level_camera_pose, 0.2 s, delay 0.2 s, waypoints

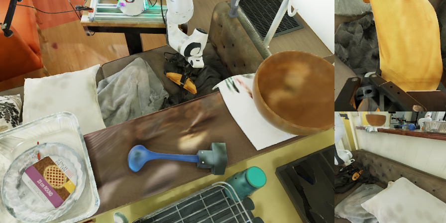R 84 1287 833, -23 91 -34, 42 41 81, 78. Camera 1370, -1 89 45, 100 2 0
R521822458477591466542541581078

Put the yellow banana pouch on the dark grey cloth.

R526824453479590462542544580038
